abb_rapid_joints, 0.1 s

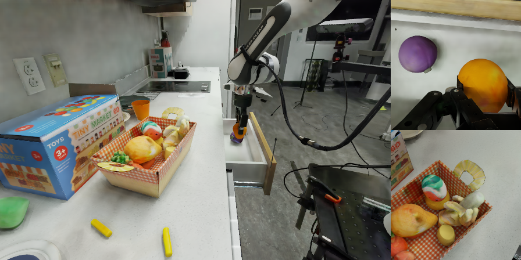R joints -25 27 -10 -118 12 143 -66, 486 -322 154, 0 6 -100, -38 92 6, 49. Camera 375 451 546, 34 -82 -46, -93 -38 -2
MoveAbsJ [-24.6,26.8,-9.7,-117.9,12.4,142.6,-65.6], vmax, fine, tool0;
g_MoveTo 49.2;

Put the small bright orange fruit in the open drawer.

MoveAbsJ [-26.6,35.1,-7.3,-115.2,14.9,148.1,-68.1], vmax, fine, tool0;
g_MoveTo 9.0;
